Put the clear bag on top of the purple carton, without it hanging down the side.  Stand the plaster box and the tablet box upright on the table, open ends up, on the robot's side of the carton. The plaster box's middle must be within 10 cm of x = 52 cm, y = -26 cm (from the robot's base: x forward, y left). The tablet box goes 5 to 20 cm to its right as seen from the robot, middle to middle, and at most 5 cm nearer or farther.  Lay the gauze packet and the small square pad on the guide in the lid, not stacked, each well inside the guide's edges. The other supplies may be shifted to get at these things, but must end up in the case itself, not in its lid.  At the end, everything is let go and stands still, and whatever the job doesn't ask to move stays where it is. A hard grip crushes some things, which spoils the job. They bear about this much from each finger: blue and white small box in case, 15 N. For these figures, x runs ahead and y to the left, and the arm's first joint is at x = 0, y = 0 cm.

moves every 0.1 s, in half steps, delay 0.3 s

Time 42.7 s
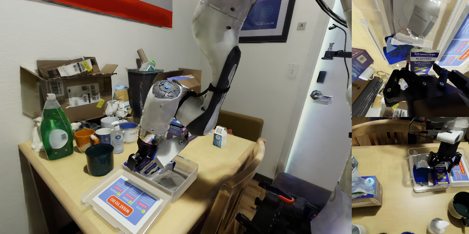C519 R471598391474589537444518419083e549455342

R496502500
hold
R501494497
R504494498
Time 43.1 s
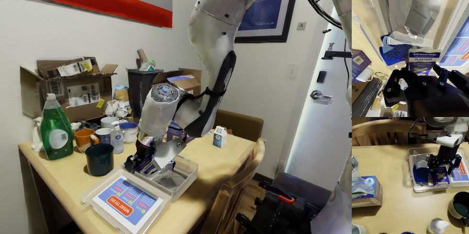C519 R469601392474589537444517419083e547457342

R504494498
R504494498
R504494498
R504494498
R504496498
R504496498
R506496499
R506498499
R512496505
R516494514
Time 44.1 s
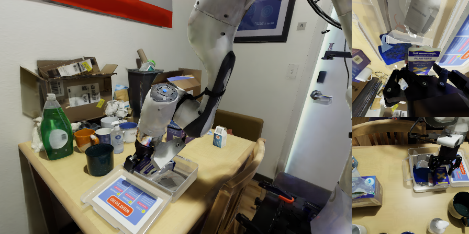C519 R468600392473589537444517419083e547457342

R518492517
R519490519
R516492514
R513496511
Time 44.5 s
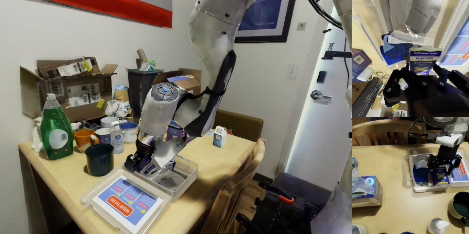C519 R469600393473589537443517419083e547457342

R511508508
R511518503
R508520502
R505522502
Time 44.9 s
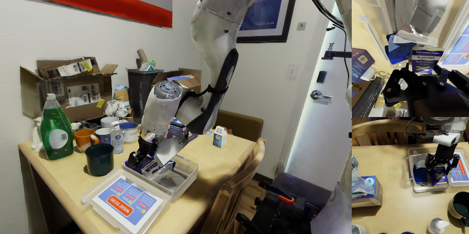C519 R471599395474589538443517420083e548456342

R501520502497500499488
R498520501497500499488
R497518499497500499491
R496518500
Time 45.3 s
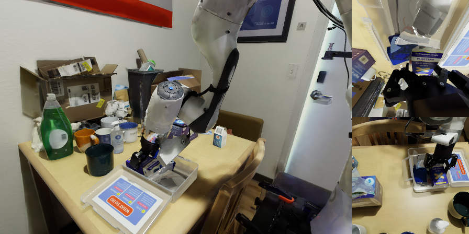C519 R472599396473589538444517419082e548456343

R496516500
R496516500
R496516500
R496514500
